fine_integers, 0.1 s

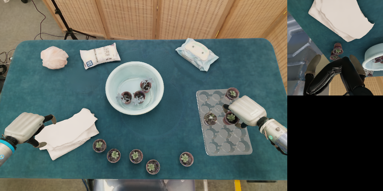R 387 -373 119, -13 23 -96, 87 49 0, 51, tips -20 91 123, -36 132 143, -29 81 87, -42 78 75, -55 82 61. L 359 327 177, -18 -49 -85, 94 -33 0, 68, tips 33 80 127, 49 138 137, 46 76 89, 53 76 66, 69 76 56. Camera 209 -26 859, 37 0 -93, -6 -100 -2
38672,-37323,11868,-14596,-25128,-2015,5051,-2032,9096,12339,-3630,13241,14347,-2919,8051,8720,-4185,7766,7461,-5507,8180,6080,35935,32690,17679,22489,15898,-6413,6848,3294,8012,12717,4869,13813,13700,4650,7598,8881,5335,7630,6606,6852,7556,5587

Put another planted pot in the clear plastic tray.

39380,-40053,11535,-15074,-24936,-1971,3871,-2033,9092,12343,-3630,13239,14347,-2919,8051,8720,-4185,7766,7461,-5507,8180,6080,35938,32677,17700,22493,15877,-6406,7369,3274,8083,12667,4871,13801,13699,4650,7597,8881,5335,7630,6606,6852,7556,5587
